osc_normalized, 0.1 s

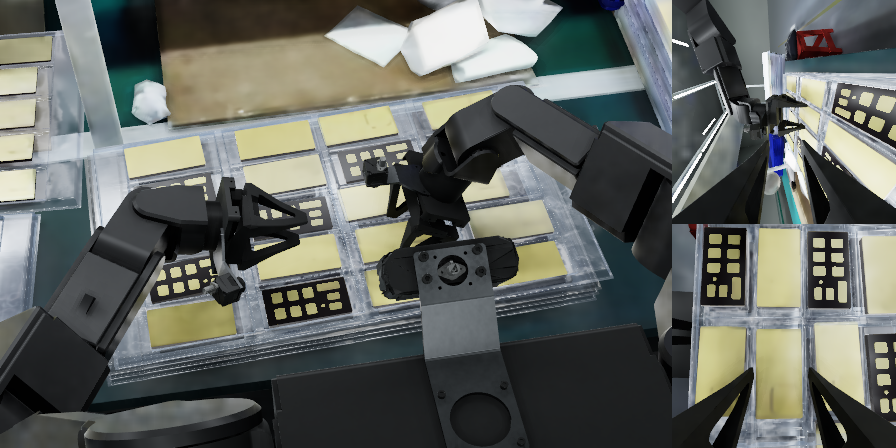R 518 -69 34, -1 48 -88, 100 4 1, 62. L 471 72 124, 1 -97 -26, -1 26 -97, 36. Camera -355 150 1170, 62 -10 -78, -16 -99 0

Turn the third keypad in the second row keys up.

[0.002, -0.021, -0.015, -0.036, -0.007, -0.005, -0.23, 0.000, 0.000, 0.000, 0.000, 0.000, 0.000, 0.27]
